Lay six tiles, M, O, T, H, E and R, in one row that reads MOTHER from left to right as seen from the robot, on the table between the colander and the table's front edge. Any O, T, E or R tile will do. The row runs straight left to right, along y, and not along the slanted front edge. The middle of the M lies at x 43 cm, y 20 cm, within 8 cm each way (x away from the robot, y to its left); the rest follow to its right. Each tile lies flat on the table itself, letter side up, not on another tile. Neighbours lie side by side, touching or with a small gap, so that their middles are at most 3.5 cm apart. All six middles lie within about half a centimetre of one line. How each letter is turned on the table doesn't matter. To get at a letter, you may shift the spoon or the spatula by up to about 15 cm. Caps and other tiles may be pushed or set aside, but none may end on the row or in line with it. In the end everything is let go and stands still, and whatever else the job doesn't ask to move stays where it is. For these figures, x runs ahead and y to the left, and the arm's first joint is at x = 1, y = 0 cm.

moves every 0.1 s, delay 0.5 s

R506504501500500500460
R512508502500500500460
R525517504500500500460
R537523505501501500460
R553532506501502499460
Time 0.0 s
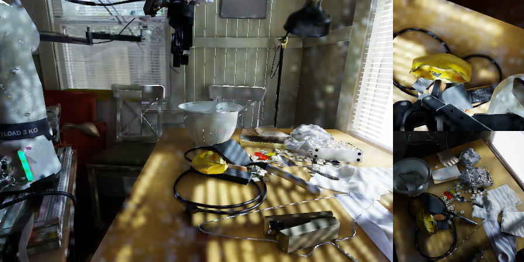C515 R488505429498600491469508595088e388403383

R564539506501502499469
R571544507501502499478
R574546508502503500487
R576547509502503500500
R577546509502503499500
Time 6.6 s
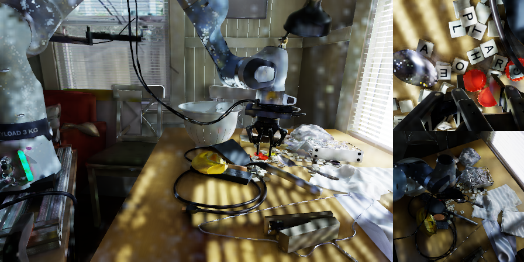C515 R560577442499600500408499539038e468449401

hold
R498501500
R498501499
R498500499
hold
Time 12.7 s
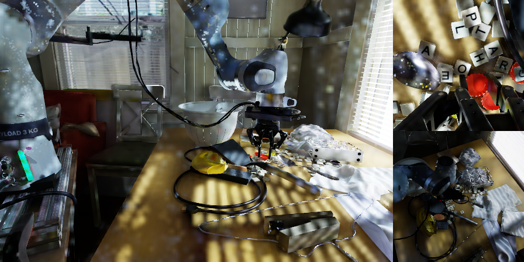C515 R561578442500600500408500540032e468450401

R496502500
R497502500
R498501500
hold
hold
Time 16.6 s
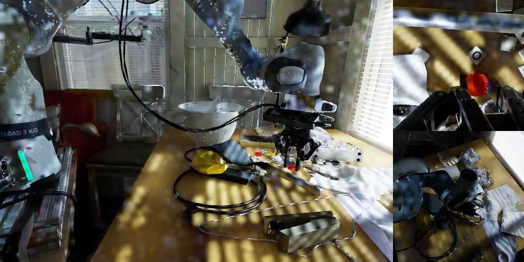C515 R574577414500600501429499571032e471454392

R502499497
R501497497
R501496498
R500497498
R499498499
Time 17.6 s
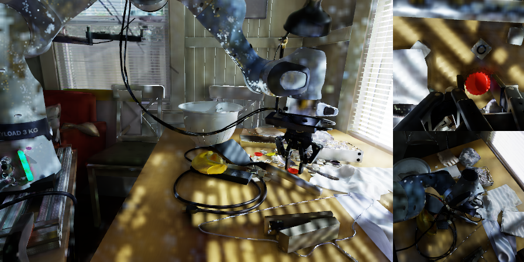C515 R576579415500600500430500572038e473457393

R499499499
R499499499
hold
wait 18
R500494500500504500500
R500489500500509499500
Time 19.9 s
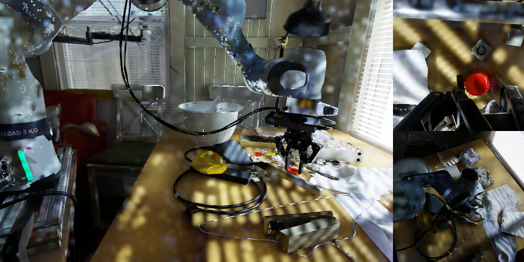C515 R576579415500600500430500571038e472457393

R499485499500515500500
R497483499500520500500
R493487497500523500500
R489491497501525500500
R486496496502526500487
R485499495502527500487
R486501495502527499490
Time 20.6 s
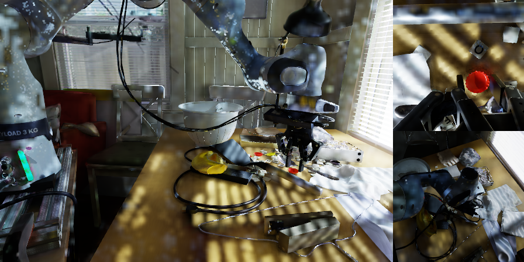C515 R576576414500600499439501579039e471455393

R486502495502527499500
R488504497502525498500
R490506499503523498500
R495507502503517498500
R498508504503511498500
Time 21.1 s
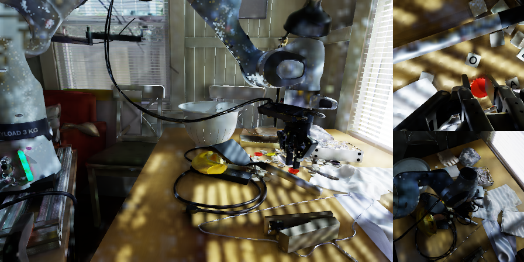C515 R572574410499600497468502595025e469450394

R501506506502506498500
R503504507502503498500
R504503508502502499500
R505503508
R505503507
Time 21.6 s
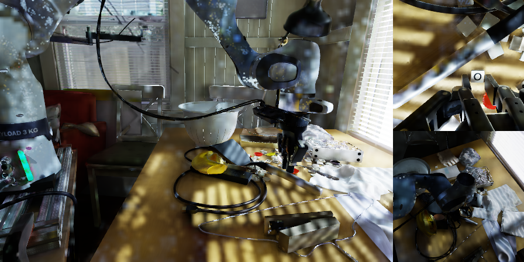C515 R567576407499600498493502600025e468447395

R505503507
R505504507
R505504507
R505505506
R505505504
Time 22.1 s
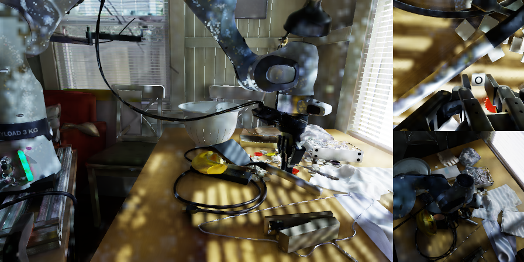C515 R567576407499600498495502600025e468447395

R505506502
R505506501
R505506500
R505506501
R505506501
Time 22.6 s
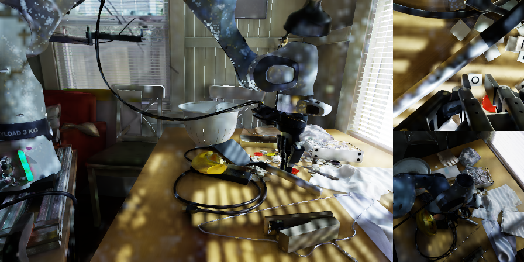C515 R567576409499600499497501600025e468447395

R504505501
R504503501
R504501500
R504500500
R502499500
hold
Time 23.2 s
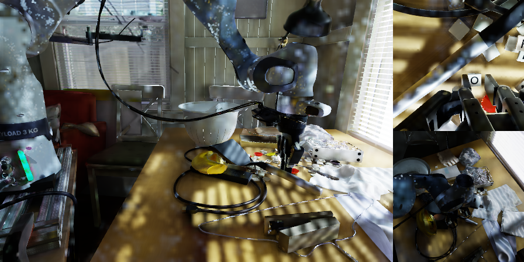C515 R567578409499600499496501600025e468448396

hold
hold
hold
R499501500
hold
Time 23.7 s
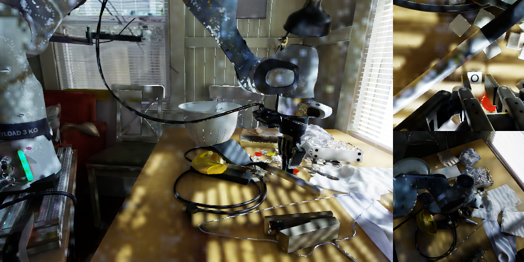C515 R568578409500600500496500600025e468449396

hold
R499501500
R500502500
hold
hold
R500502500
hold
R500502500
hold
R500502500
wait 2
R500502500
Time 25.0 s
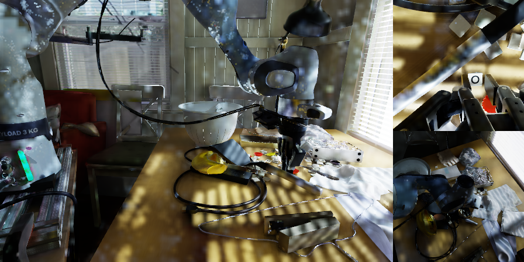C515 R568579409500600500496500600025e469449396

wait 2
R500502500
R501503500500501499474
R501503500500501499474
R501502500500501499477
R501502500500501499482
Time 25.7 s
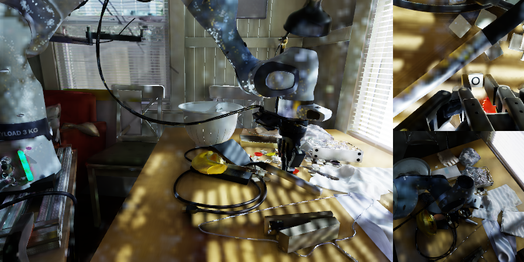C515 R568580409499600500495500600025e469450396

R501498500500501499482
R501495500500501499482
R501494500
R500494500
R500494500
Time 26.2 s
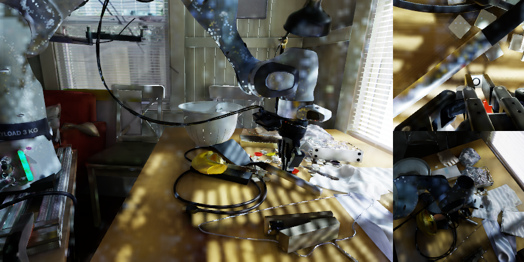C515 R568580409499600500496500600017e469450396

R499494500
R499494499
R499493499
R499493499
R498493500
R498494500
R497495500
R497495500
R497495500
R497496500
R496497500
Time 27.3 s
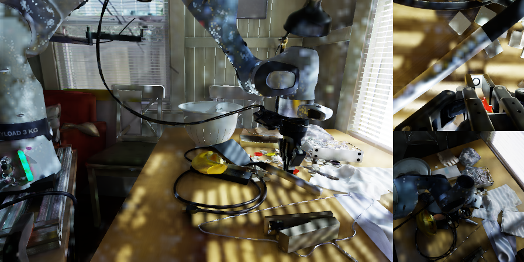C515 R569579409500600500496500600017e469449396

R495498500
R495500500
R495500500
R497500500
hold
hold
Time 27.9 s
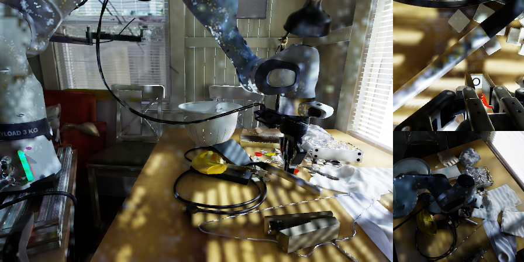C515 R569578409501600500497500600017e469449396

hold
hold
R501493500
R501486500
R500470500
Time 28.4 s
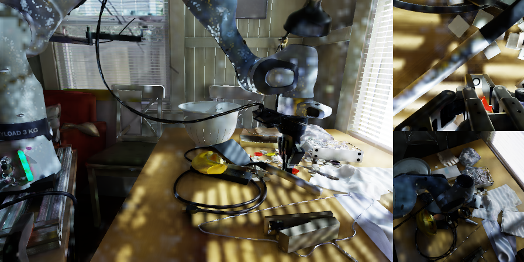C515 R568578409500600500497500600017e468448396

R498456499500499501490
R480447503500497501490
R462444506500494501490
R440457511499492501490
R424470515499490502490
R416484517499489501490
R415492518499488500490
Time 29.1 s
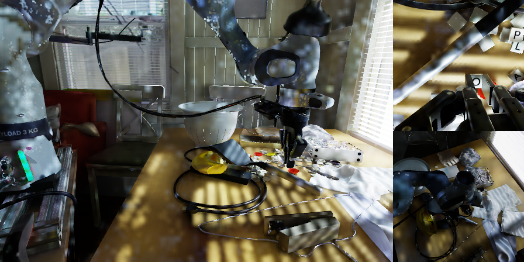C515 R569568409501600500497500600017e464442396

R416496518499488499490
R419497518499488498490
R422495520499488497490
R424494522499489497490
R426492524499489497490
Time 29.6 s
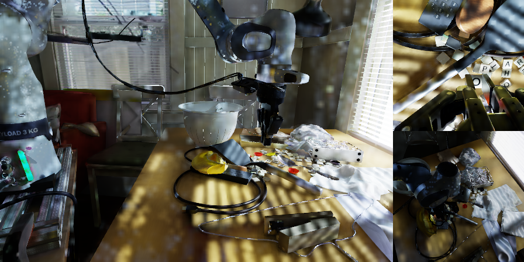C515 R546557416498600501489499599017e451425396

R429492527499490497490
R431492529500491497490
R434492531500491496490
R436492533500491496490
R437492535500491496490
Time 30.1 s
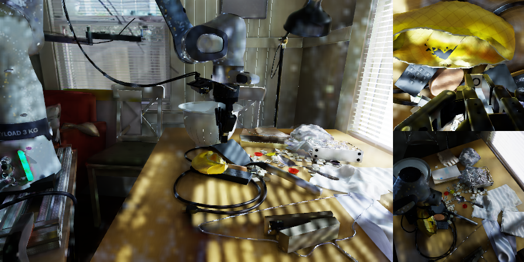C515 R515558425497600500477499597017e435414397

R440500536500491496490
R444509537500491496490
R458524531500492497490
R471536525501494497490
R489539518501496498490
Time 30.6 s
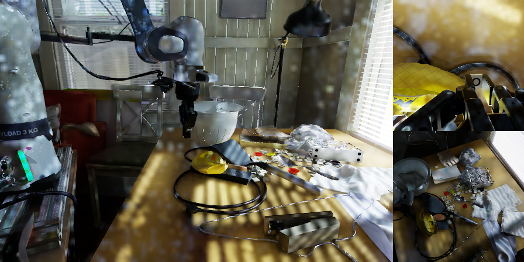C515 R487558437497600500467499595017e422408397

R500542514501497499490
R508537512
R512531512
R514524514
R516518515
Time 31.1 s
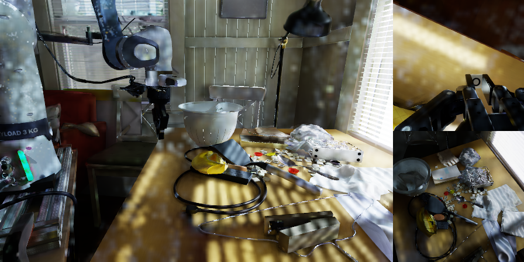C515 R467565445500600499460501592017e419408401

R516513515
R515510515
R515508514
R514507514
R514506513
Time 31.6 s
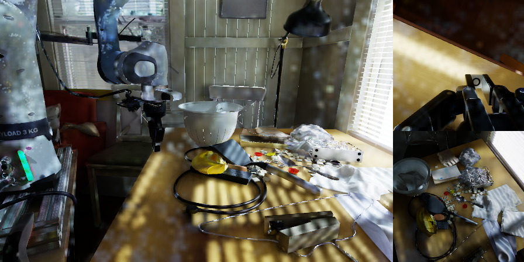C515 R466575445499600499460501591017e427412405

R514506513
R514507513
R514507513
R513507511
R511507510
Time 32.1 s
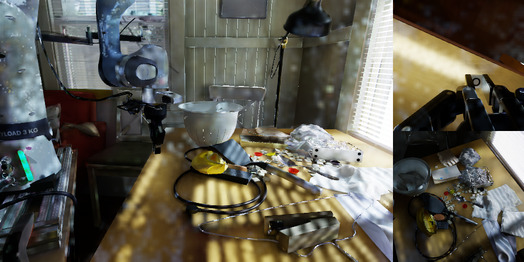C515 R466576445499600499460501592017e429413407

R510506509
R509505509
R509505508
R509504508
R509504508
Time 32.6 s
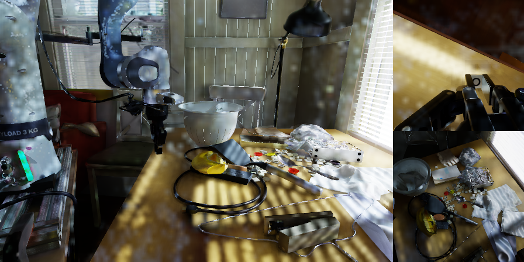C515 R467577446499600499459501591017e430414408

R509504508
R508504507
R505504505
R502503503
hold
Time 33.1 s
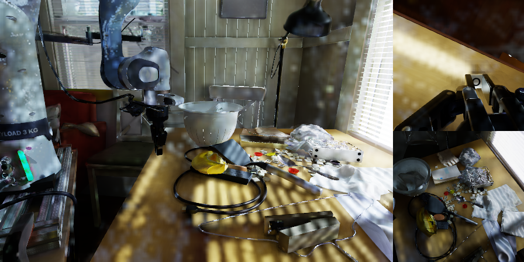C515 R467578446499600499459501591017e431414409

hold
hold
R500498499
R500498499
R500498499
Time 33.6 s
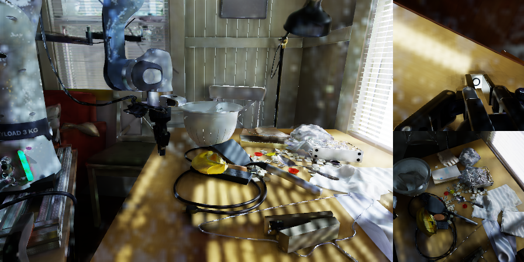C515 R470579449500600500458500591017e433416410

R500498499
R500498499
R500498499
R500498499
R500498499
R500498499
R500498499
R499498499
R499498499
R499499499
R498499498
R498500498
R498500498
R498500498
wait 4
R501501500
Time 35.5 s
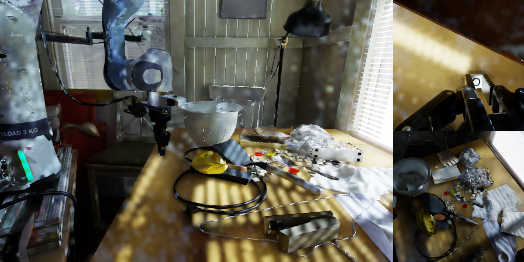C515 R469579448500600500458500591017e433416410

R501501500500500500514
R501502500500500500509
R500502501500500500509
R500502501
R500502501
R500502501
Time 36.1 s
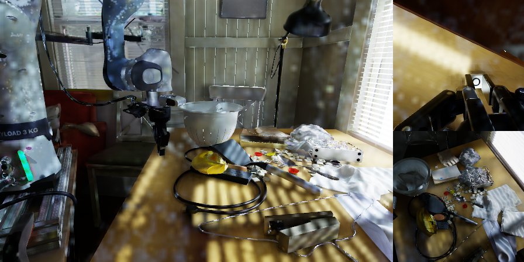C515 R469579448500600500458500591017e433416410

R500502501
R500502501
R500502501
R500502501
R500502501
R500502501
R500502501
R500502501
R500502501
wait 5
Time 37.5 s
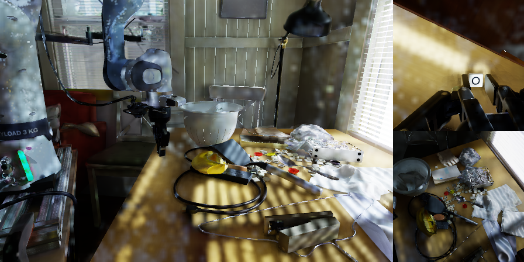C515 R469579448500600500458500591026e433416410

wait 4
R501492501
R501485500
R500469500
R499453498500501500500
R510439488499504501500
R521430476499506500500
R536440463499508500500
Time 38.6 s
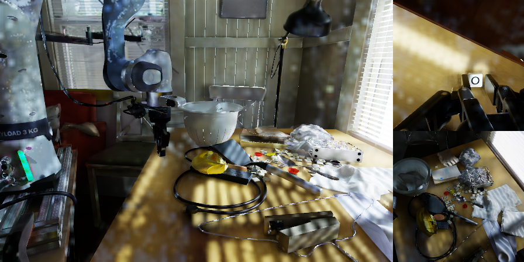C515 R470579449501600500458500591026e431415409

R548453456500509500500
R556472456500509501500
R562487459500509503500
R566496467500508503500
R569501475501508504500
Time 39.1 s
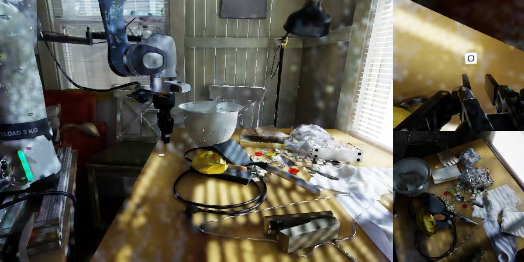C515 R477563447501600500464500593026e424409402

R573505483501507504500
R575507489501507504500
R577507496501508504500
R578507501501508504500
R579507508501508504500
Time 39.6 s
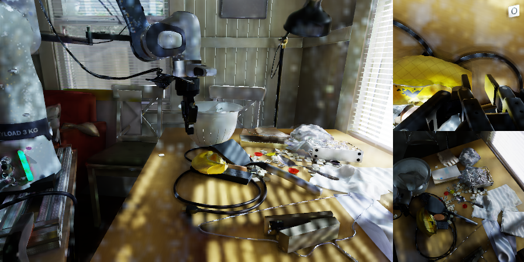C515 R500555432504600499477502597026e424409396

R580507513502509504500
R578515518502510504500
R576523521503511504500
R562537520503509504500
R549548519503507504500
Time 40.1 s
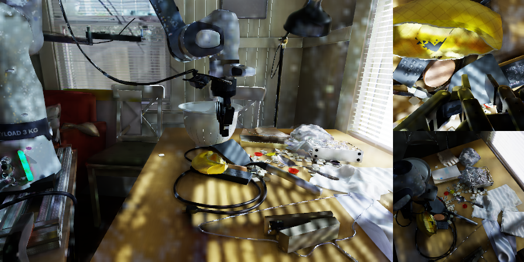C515 R529555428504600498487503599026e439417398

R530549514503505504500
R516545511503503504500
R507533508503502503500
R504523507503502502500
R503514507503502501500
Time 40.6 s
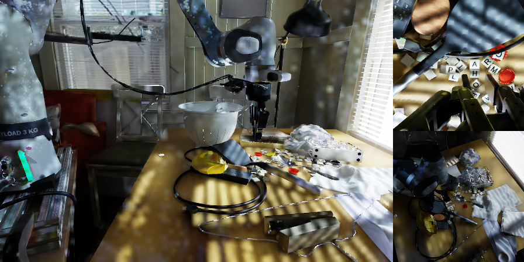C515 R554562432503600498497503600026e455431402

R503509506503501501500
R502505506503501501500
R501503506503501501500
R501502505503501501500
R500502505503501501500
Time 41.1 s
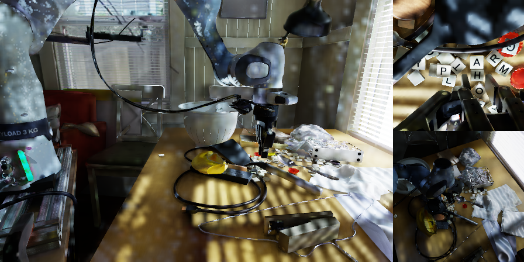C515 R557576434501600497499503600026e463442405

R500502505503501501500
R500502505503501501500
R500502505503501501500
R500502505503501501500
R500502505503501501500
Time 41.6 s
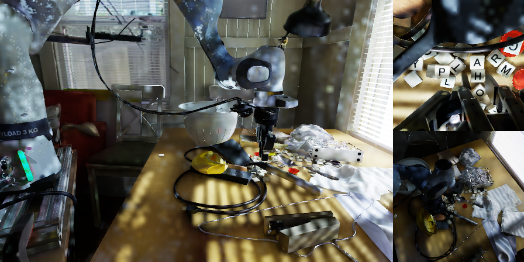C515 R558577434501600497499503600026e464444405

R500502504
R500502503
R499501502
R499501501
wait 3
R500500500
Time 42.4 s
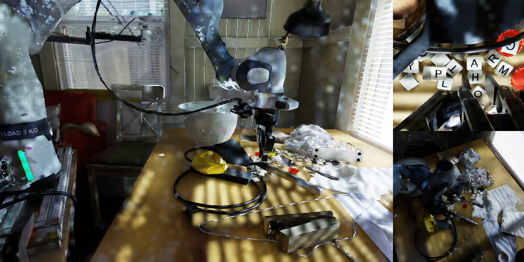C515 R558578435500600499500501600026e465445405

R500501501
hold
R500502501
R500502501
R501502501
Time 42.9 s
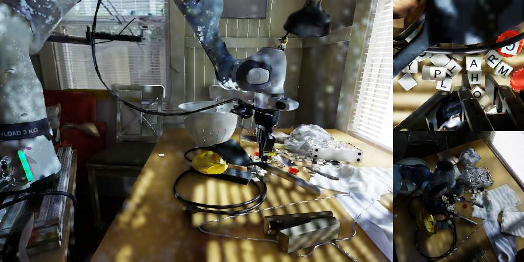C515 R558578435500600500500500600026e465445405

R501502501
hold
R501502501
hold
R500502501
hold
R500502501
hold
R500502501
hold
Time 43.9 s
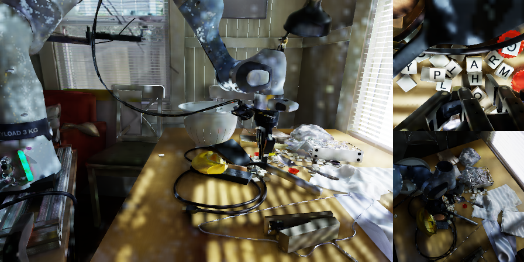C515 R558579435500600500500500600026e465446405

R501502501
R501502501
R501503501500500500474
R500503500500500500474
R500503500500500500477
R500502500500500500482
R500499500500500500482
R500495500500500500482
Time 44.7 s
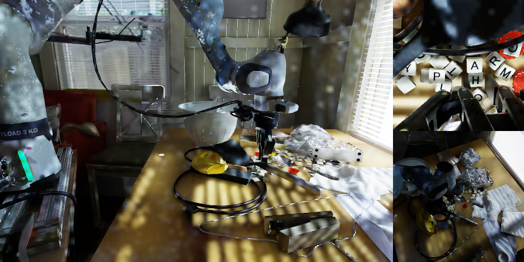C515 R558580435500600500500500600023e465446405

R500495500
R499495500
R498495499
R498495499
R498494499
R498494499
R497494499
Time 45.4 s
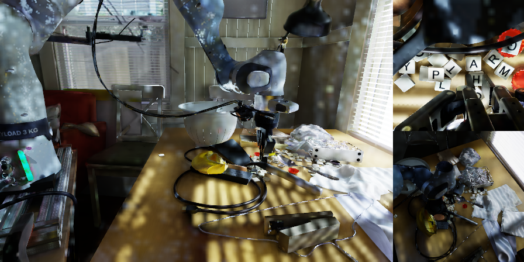C515 R558580435500600500500500600017e465446405

R497494499
R497494499
R497494499
R496495499
R495497498
R495498498
R495500498
R496500499
R497500499
R498500499
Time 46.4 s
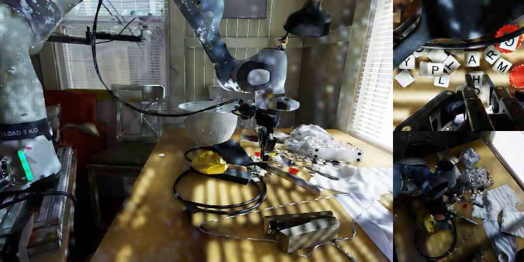C515 R559578436501600500500500600017e465446405

hold
hold
hold
R501493500
R501486500
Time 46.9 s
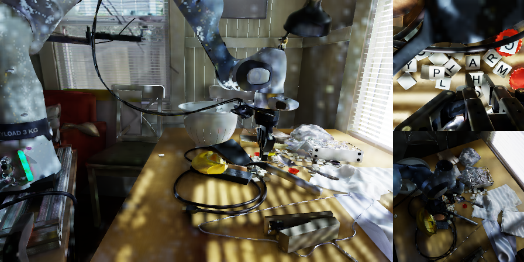C515 R558578435500600500499500600017e465445405

R500470500
R499456500500499500490
R482448495500495500490
R465444489500492500490
R443457484500490501490
R427470480500489501490
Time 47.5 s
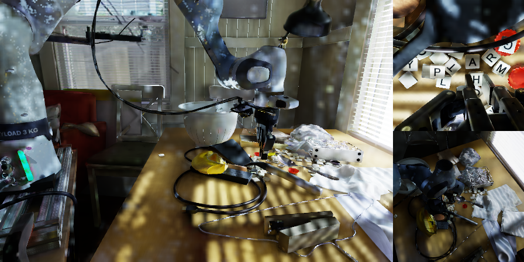C515 R558575435500600500499500600017e463442404

R418484480500489500490
R416493482500489499490
R415496486500490498490
R417496490500490497490
R420495495500490496490
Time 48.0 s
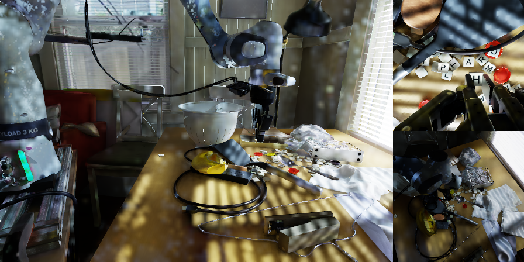C515 R547558433499600500491500600017e453429401

R422493499500489496490
R424493504500489496490
R426492509501489496490
R430500513501489495490
R434509517501488495490
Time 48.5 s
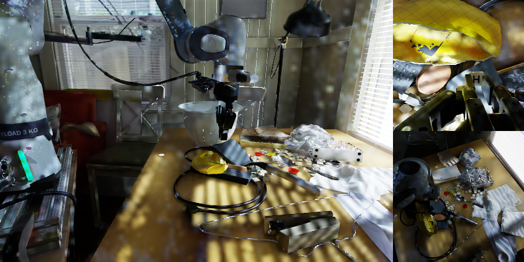C515 R519558429496600500479500598017e438416397

R449523516502491496490
R463534515502493496490
R485537512502497497490
R499538511501499497490
R509534511
